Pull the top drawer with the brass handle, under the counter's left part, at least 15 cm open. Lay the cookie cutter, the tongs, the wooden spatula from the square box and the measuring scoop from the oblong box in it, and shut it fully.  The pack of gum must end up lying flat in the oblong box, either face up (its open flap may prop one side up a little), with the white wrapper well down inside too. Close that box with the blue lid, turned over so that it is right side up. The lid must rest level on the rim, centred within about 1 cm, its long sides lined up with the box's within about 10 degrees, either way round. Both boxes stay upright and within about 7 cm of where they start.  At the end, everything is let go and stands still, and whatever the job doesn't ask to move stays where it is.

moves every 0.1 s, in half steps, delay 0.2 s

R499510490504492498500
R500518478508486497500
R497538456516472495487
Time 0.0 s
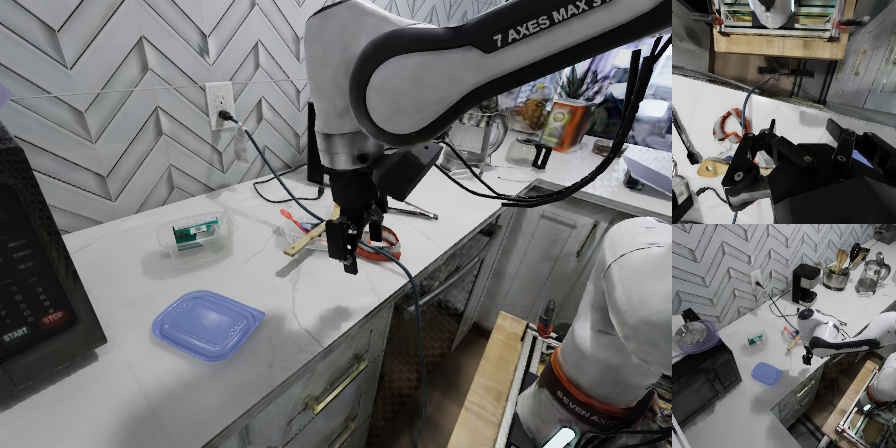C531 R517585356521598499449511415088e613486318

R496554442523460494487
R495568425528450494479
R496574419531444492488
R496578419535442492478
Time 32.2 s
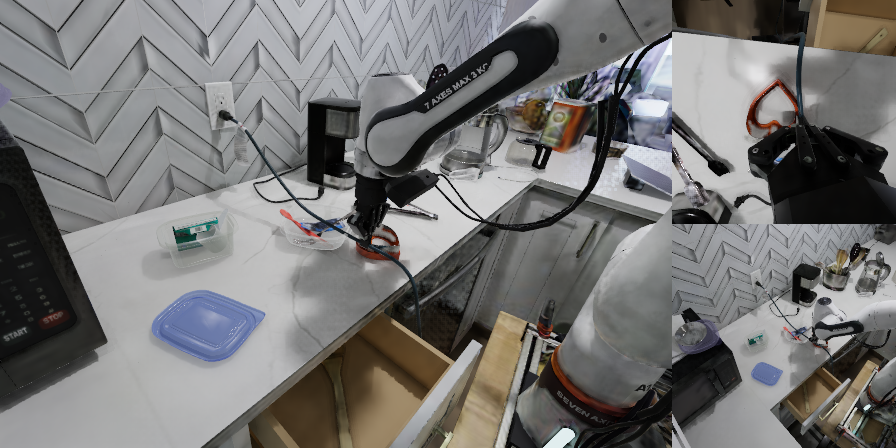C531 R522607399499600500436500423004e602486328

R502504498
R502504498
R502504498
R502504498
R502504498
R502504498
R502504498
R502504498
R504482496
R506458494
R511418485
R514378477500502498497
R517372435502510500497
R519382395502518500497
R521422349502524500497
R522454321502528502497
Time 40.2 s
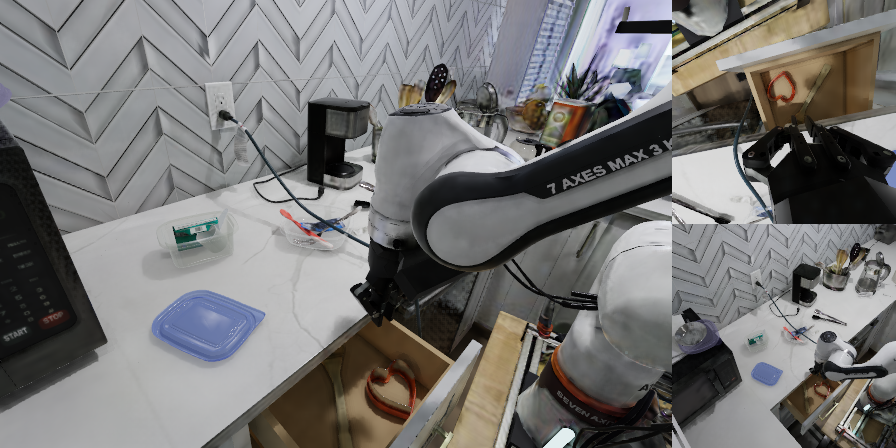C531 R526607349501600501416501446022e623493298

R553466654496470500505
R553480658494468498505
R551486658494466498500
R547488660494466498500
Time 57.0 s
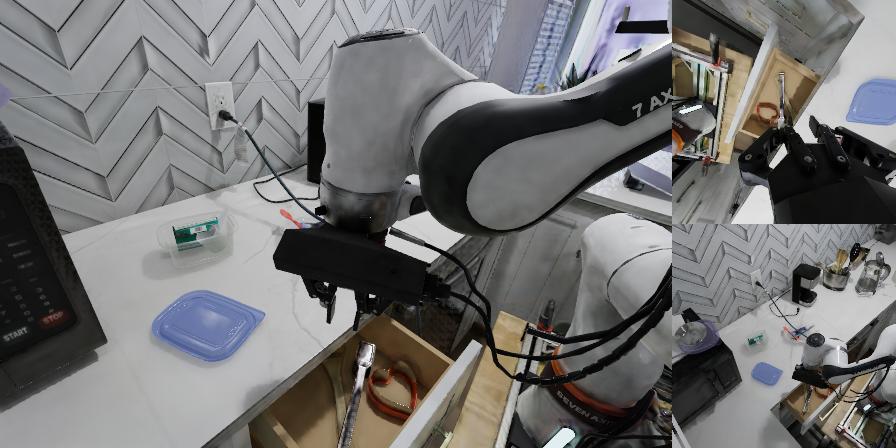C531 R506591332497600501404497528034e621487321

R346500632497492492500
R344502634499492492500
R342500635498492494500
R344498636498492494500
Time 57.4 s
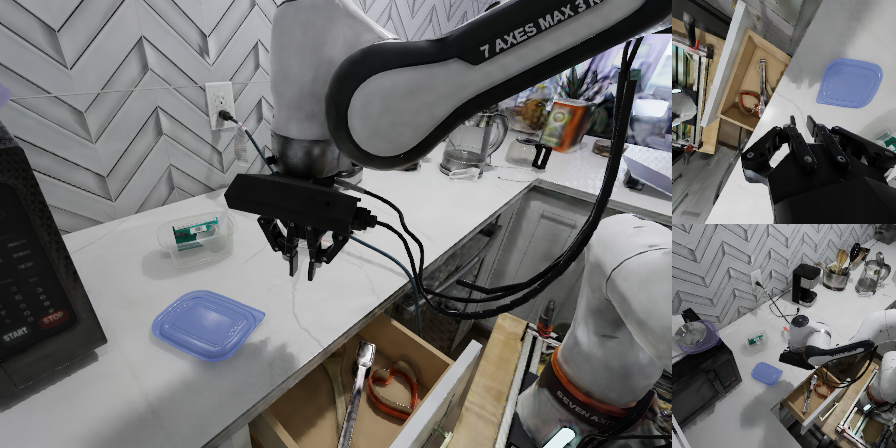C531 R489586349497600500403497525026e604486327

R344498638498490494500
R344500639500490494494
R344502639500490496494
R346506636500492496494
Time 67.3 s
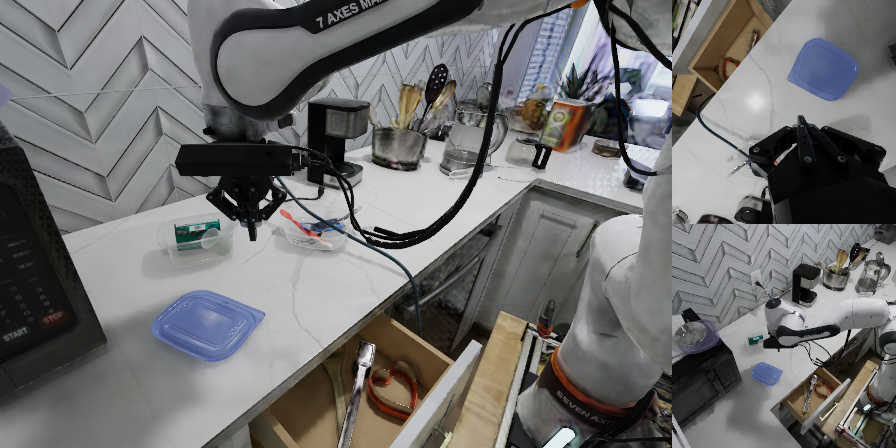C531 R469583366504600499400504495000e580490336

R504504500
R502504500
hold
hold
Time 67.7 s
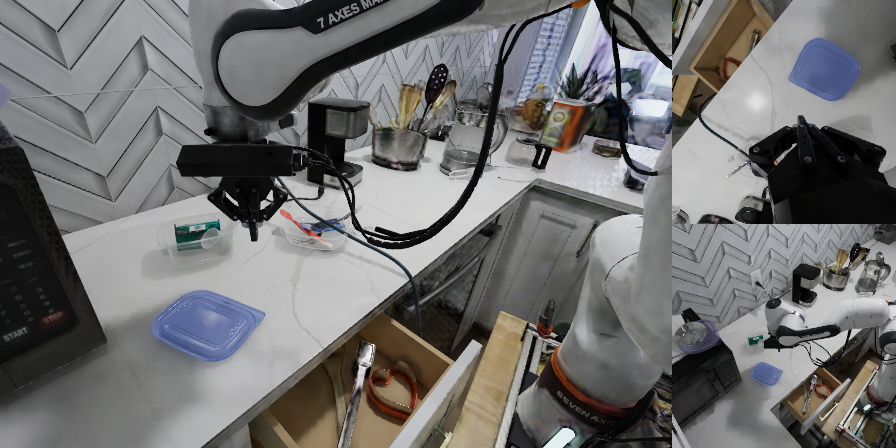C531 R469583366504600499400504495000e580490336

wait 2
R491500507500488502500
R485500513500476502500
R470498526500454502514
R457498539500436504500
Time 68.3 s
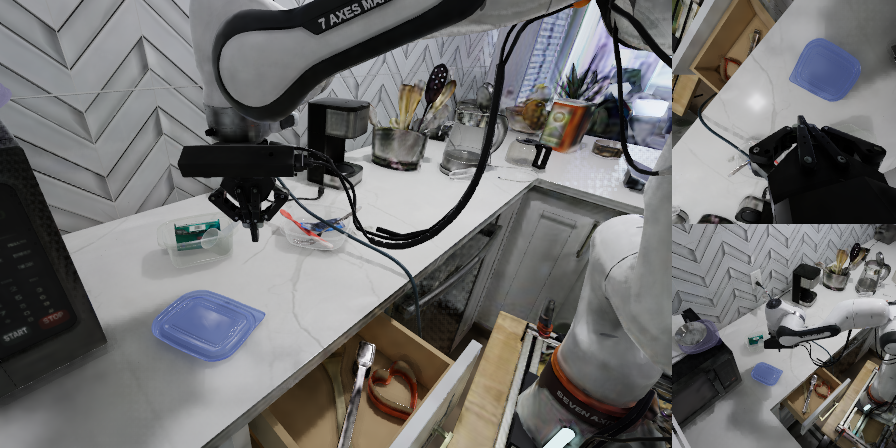C531 R470583366505600499400505494000e580490336

R440498552500422504500
R430502561500412504495
R423506567500408502500
R419508571500404502500
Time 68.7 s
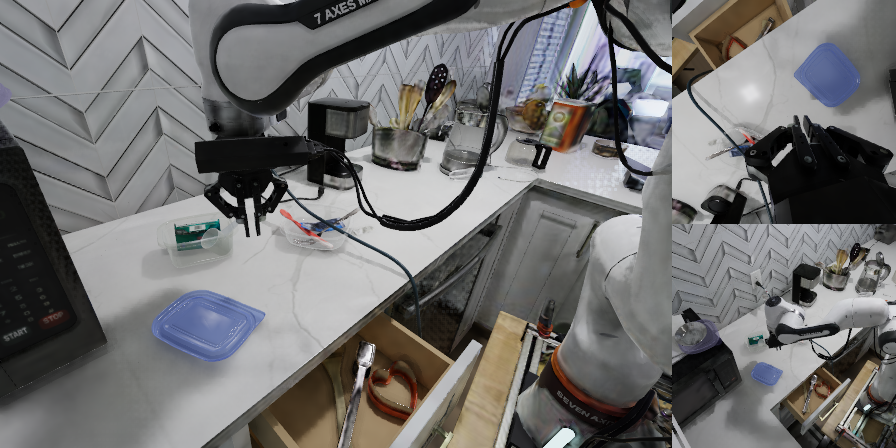C531 R467582369503600500406503465013e579491337

R419508571500404502505
R419508569500402502505
R421506567500402502507
R423504565500402500500
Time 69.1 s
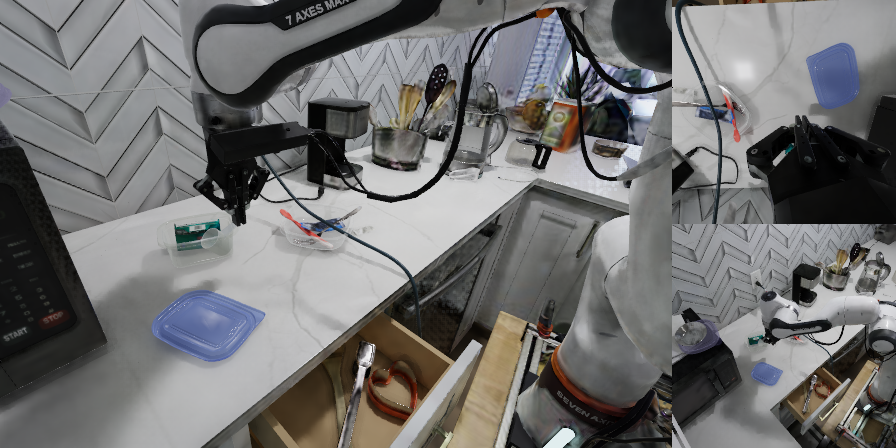C531 R459581377501600500432501427010e572494340

R425504563500404500505
R427504563500404498500
R430504561500408498500
R430504561498410500500
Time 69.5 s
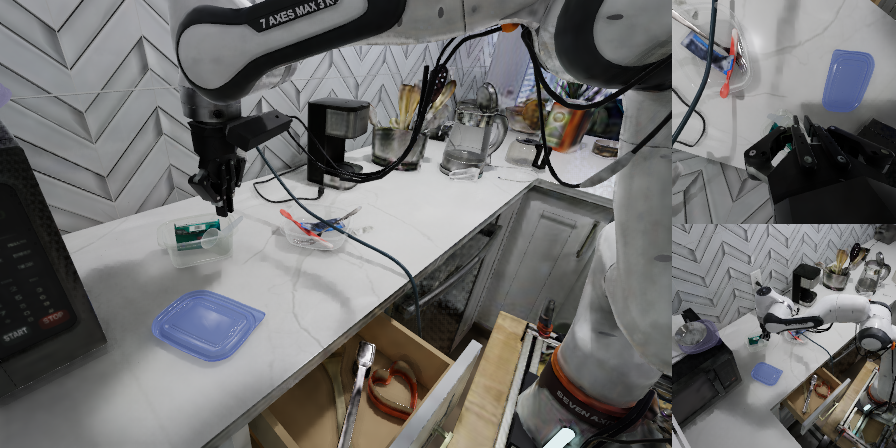C531 R451581385499600501473501404017e565499345

R438506554498426500500
R447506548498438500500
R461508537498460500500
R472506526498476498500
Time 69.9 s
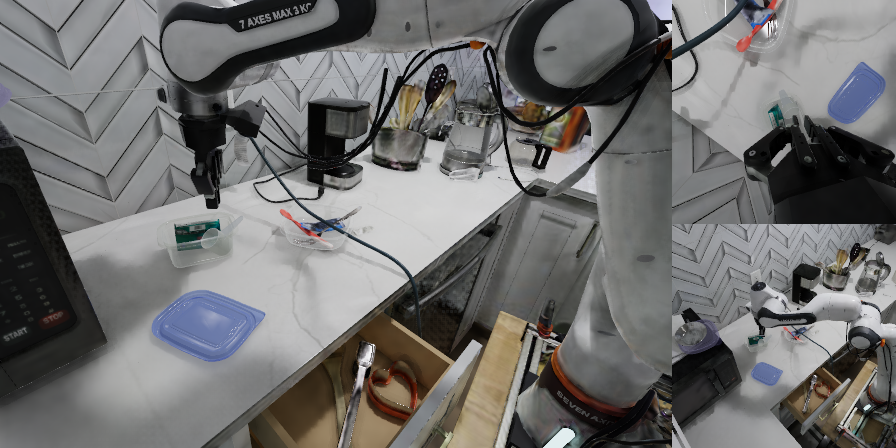C531 R444581391498600501513501401018e559505350

R481506519498486498500
R485504515498492498500
R487504515498494500500
R489506517498494500500
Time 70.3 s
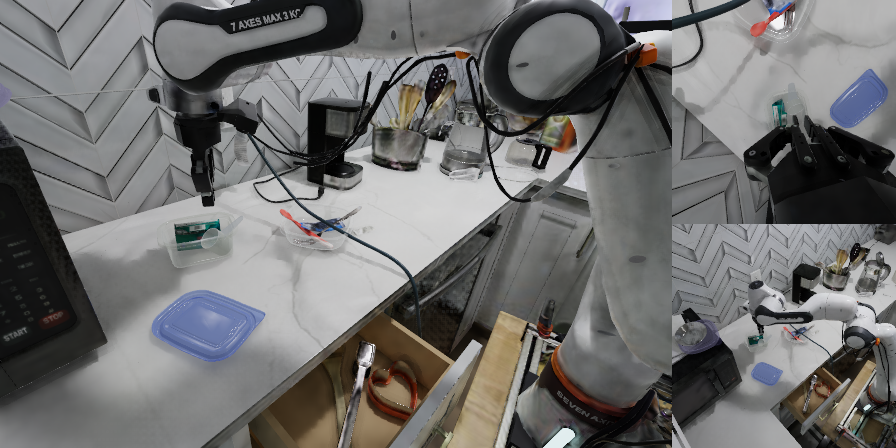C531 R441581393498600501524501403018e556508352

R489506515
R491502511
R494498506
R496496500
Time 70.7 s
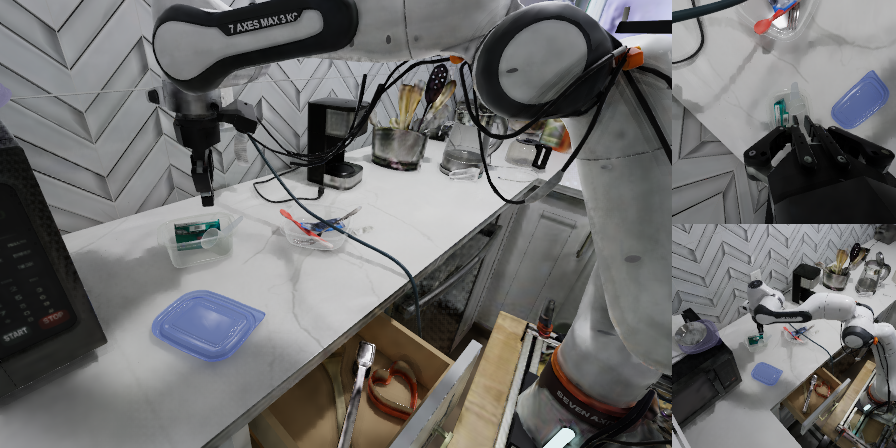C531 R440582394499600500527500404018e555510353

R498496498
R500496496
hold
hold
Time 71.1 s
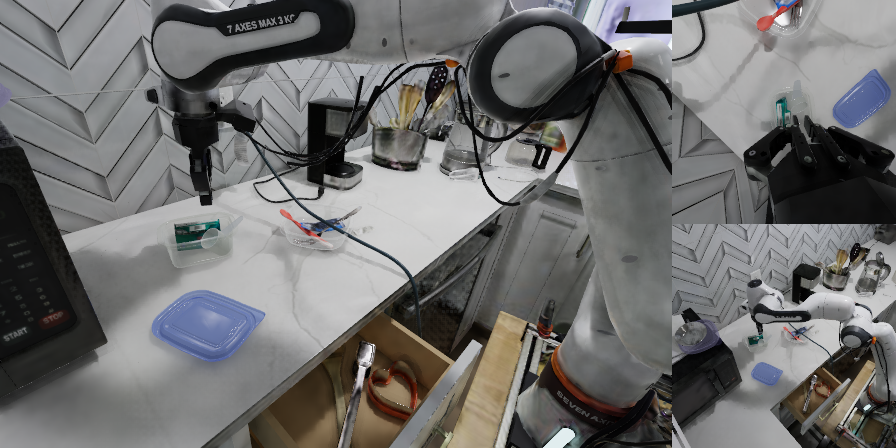C531 R439582395498600499527500404018e554511354

R504500500
R504500500
R504500500
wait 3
R516506503506492500506
R528512506510484503506
R545522511516472505507
R559526516521462510500
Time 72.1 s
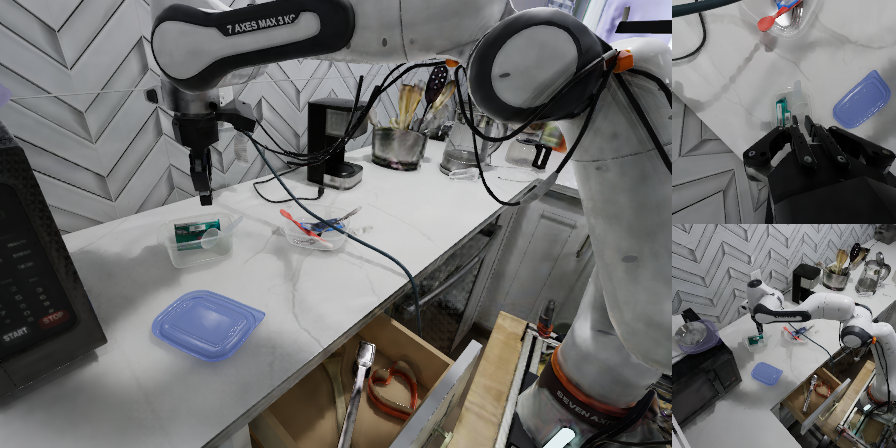C531 R440582395499600500529501404022e554510354

R571528517523458512505
R577528513523458512500
R568530507517468509500
R552534502513476509500
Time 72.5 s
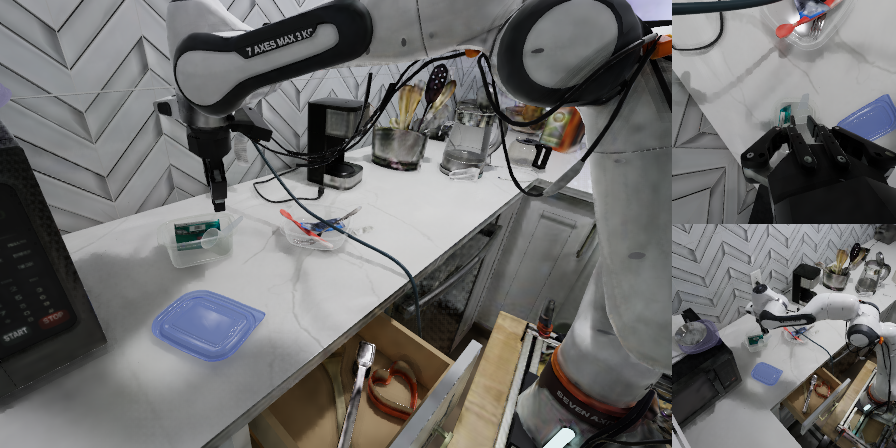C531 R445587398496600509545510411028e560505352

R532538500507486509500
R516542501506492506500
R508530501504496506500
R502516500504496506500
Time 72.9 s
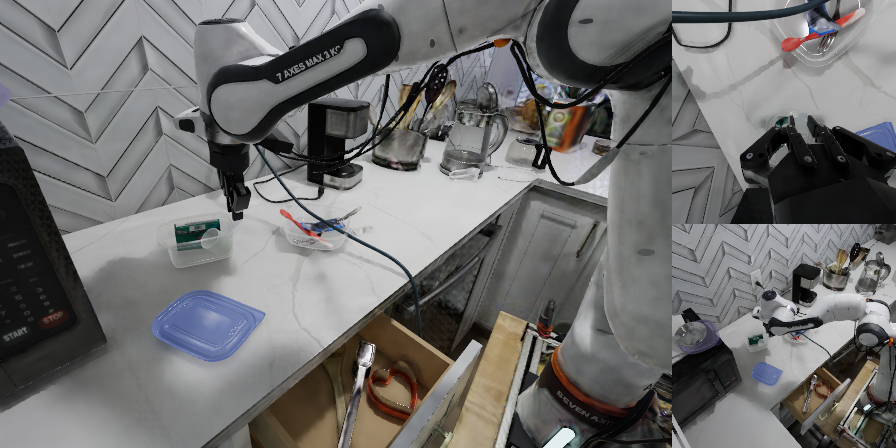C531 R452592400493599514554515417029e566500350

R498504502502498506500
R496498502502498506500
R496496502502498506470
R496496502502498506470
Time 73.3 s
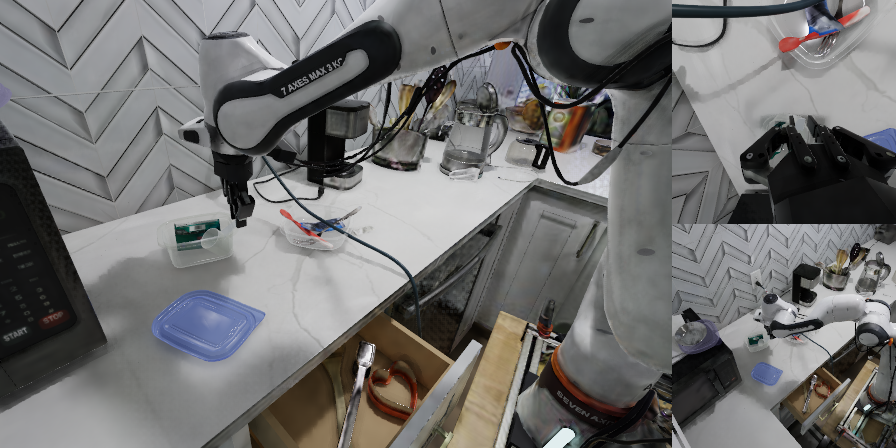C531 R453595399493599514555516418029e566500350

R498496502502498506474
R502498500500500504483
R502498498500500502484
R502498496500500502484
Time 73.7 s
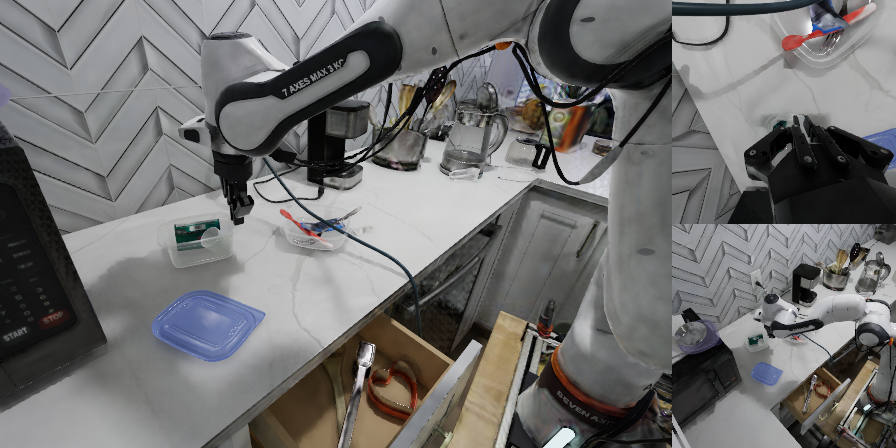C531 R452595400491598515555518418016e567499350

R500498496500500500484
hold
hold
hold
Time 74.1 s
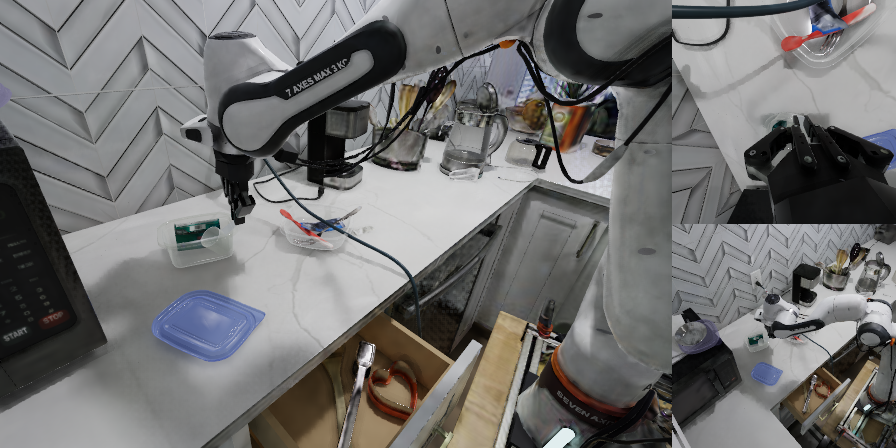C531 R452595400490598515555518419016e567499349

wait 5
R500502500498500500514
R500502500498500500508
R500502500498500500508
hold
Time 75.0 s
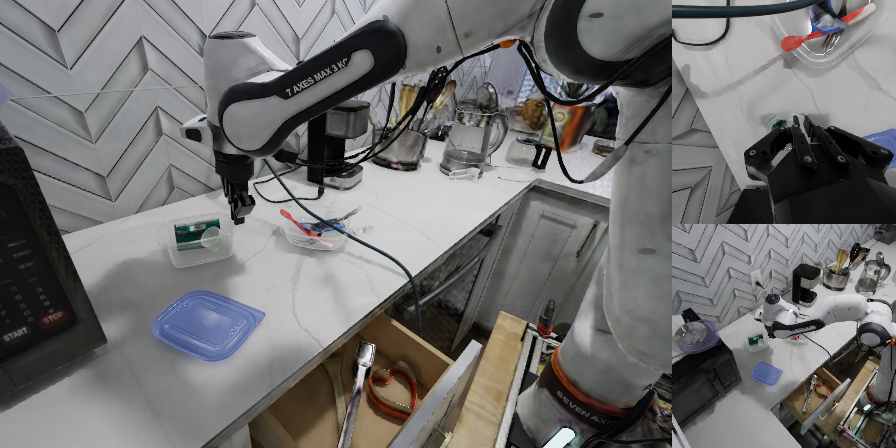C531 R452595400490598515555518419019e568499349

hold
hold
hold
hold
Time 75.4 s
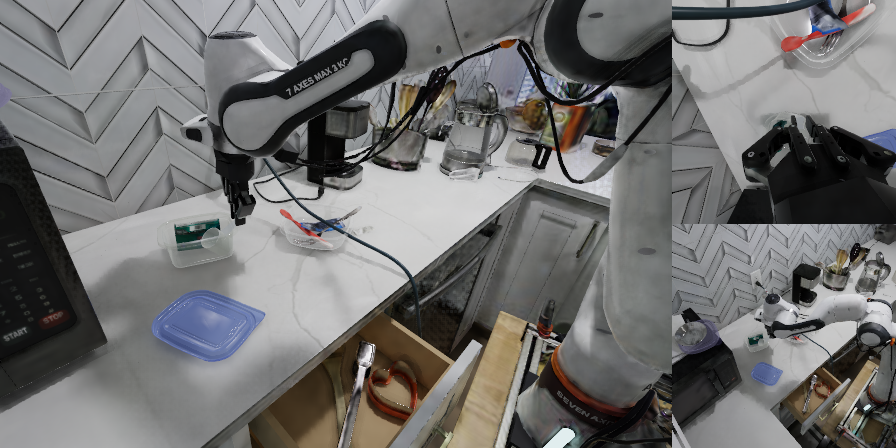C531 R452595400490598515555518418023e568499349

hold
hold
R498504502
R498506502
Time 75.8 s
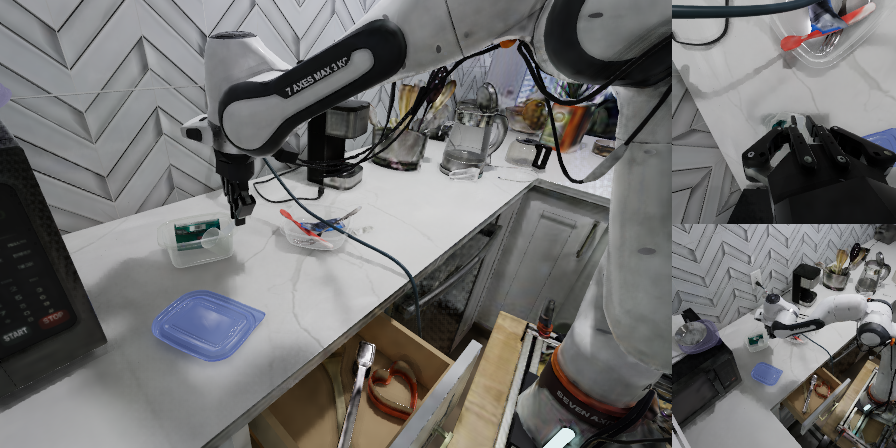C531 R452595400490598515555518418023e568499349

R498510502
R496510502
R496508502
R496504502
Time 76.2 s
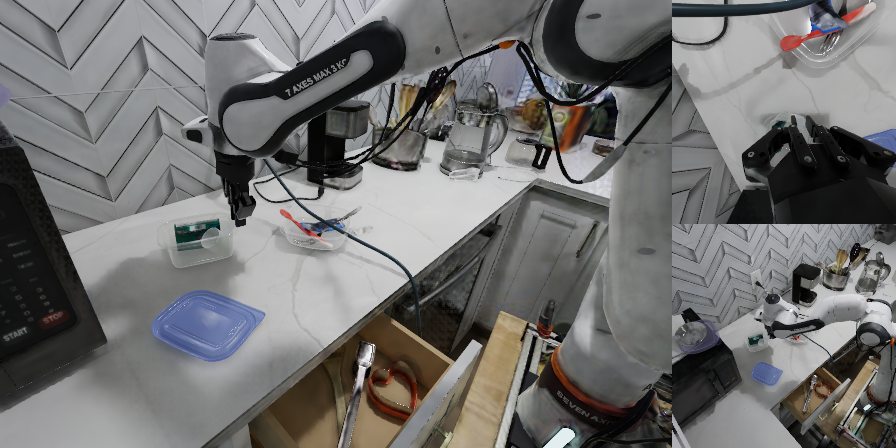C531 R452596400490598514555517418023e567499349

R496502504502500500477
R496502504502500500477
R496502504502500500480
R496502504502500500484
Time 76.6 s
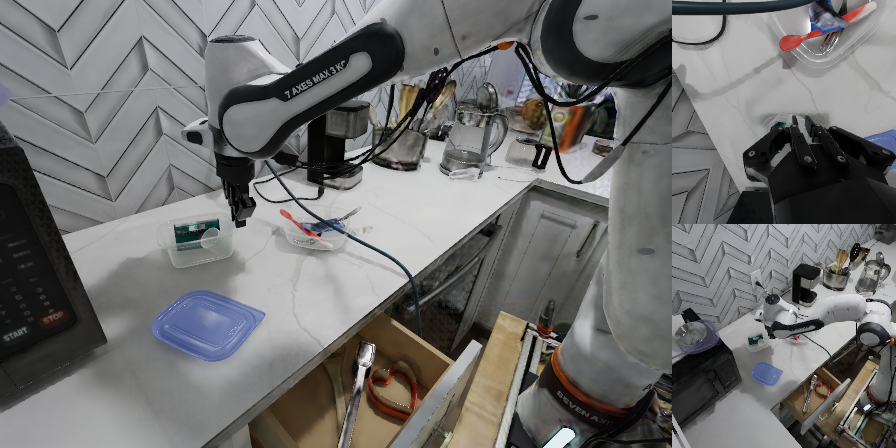C531 R452596400490599514555517418018e567499350

R496502504502500500484
R496502504502500500484
R496502504
R496502504
R496502502
R496502502
hold
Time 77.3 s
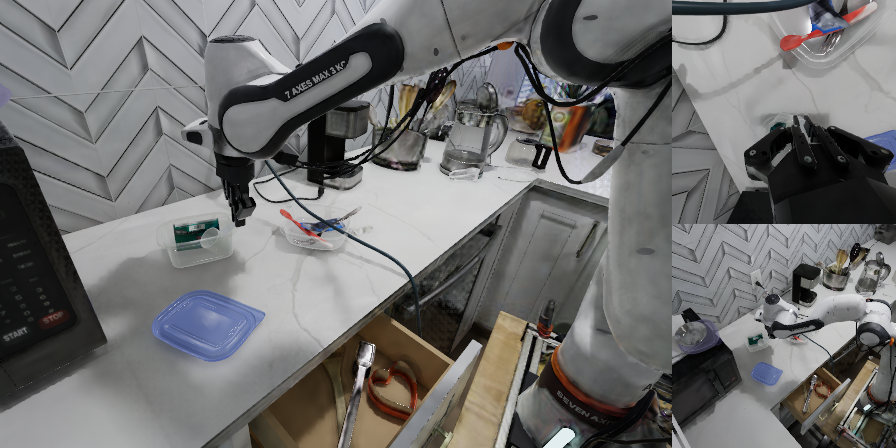C531 R452596400490598514555517419016e567499350

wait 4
R498484498
R496466500
R498440500
R500416500
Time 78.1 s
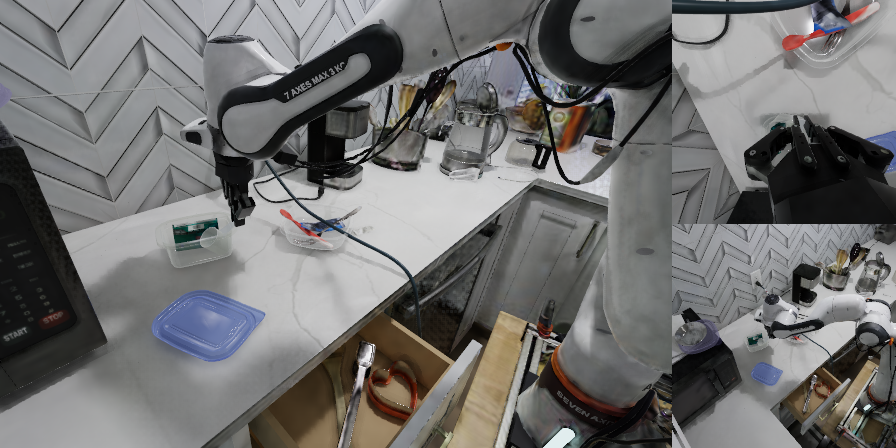C531 R452596400490598515556518419016e567499350

R506386498
R513362493
R535366462496508498490
R557382434492516497490
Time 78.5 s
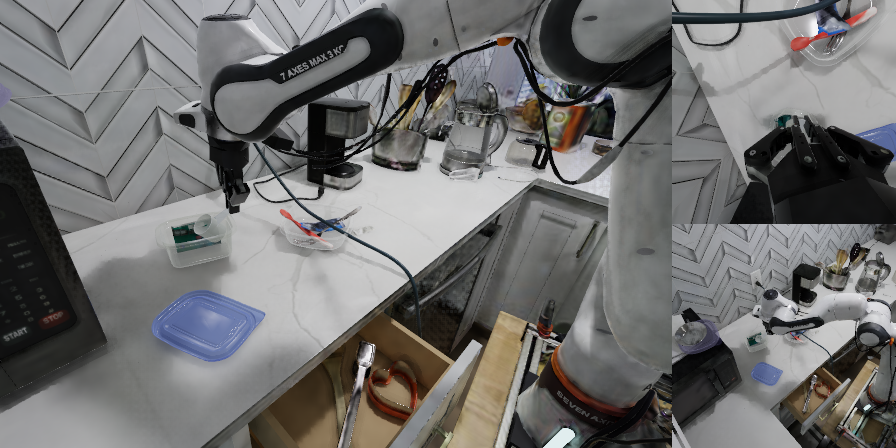C531 R449587402489598516555520419016e567499349

R583426396490526497490
R605464371488532497490
R624494356488538495490
R637508351488540495490
